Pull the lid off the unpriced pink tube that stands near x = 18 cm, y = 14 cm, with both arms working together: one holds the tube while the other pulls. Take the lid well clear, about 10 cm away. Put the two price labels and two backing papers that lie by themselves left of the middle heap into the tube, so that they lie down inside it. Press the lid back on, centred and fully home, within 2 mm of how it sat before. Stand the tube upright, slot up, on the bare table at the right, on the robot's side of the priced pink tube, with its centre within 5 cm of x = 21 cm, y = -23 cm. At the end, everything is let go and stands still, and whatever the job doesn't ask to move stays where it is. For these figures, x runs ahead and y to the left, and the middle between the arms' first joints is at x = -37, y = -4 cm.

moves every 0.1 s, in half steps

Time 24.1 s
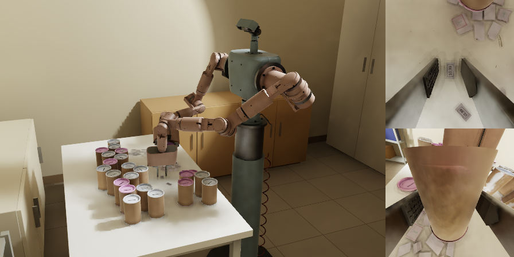C520 R469707710511537408405478480070e512676833 L463725687492591540598500519037e535637634

L500506500
L501506498
L500506500
L500506500
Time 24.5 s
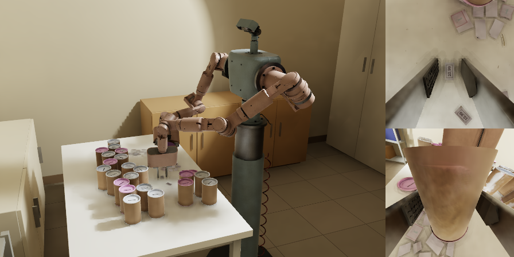C520 R469707710511537408405478480070e512676833 L463726687493592540598500519037e535637634

L500500500
L500500500
hold
hold
L500502500500500500473
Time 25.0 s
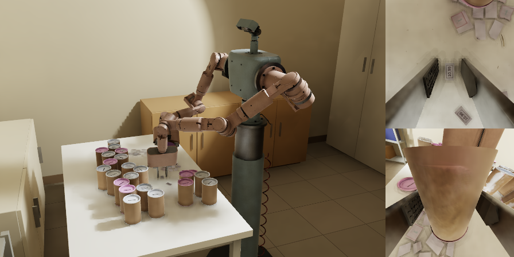C520 R469707710511537408405478480070e512676833 L463726688492591540598500519029e535637634

L500504500500500500473
L500502500500500500490
hold
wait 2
L500480500500498500505
